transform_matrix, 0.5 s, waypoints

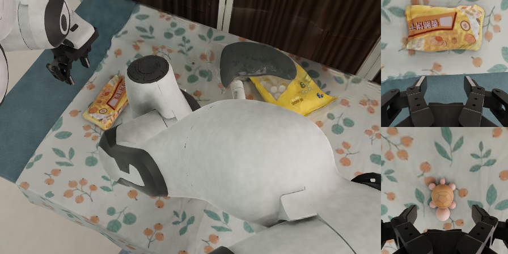R 428 161 76, -1 0 -100, 3 -100 0, 85. L 553 473 91, -1 -2 -100, -100 9 1, 58. Camera 123 -48 865, 45 19 -87, 40 -92 0
right matrix: 0.999 0.032 -0.005 0.428 0.032 -0.999 -0.002 0.161 -0.005 0.002 -1.000 0.076; gripper: 0.085
left matrix: -0.086 -0.996 -0.010 0.553 -0.996 0.086 -0.020 0.473 0.021 0.008 -1.000 0.091; gripper: 0.058

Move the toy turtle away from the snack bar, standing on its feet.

right matrix: 0.997 0.071 -0.004 0.434 0.071 -0.997 -0.004 0.168 -0.004 0.003 -1.000 0.073
left matrix: -0.086 -0.996 -0.004 0.558 -0.996 0.087 -0.033 0.473 0.033 0.001 -0.999 0.088
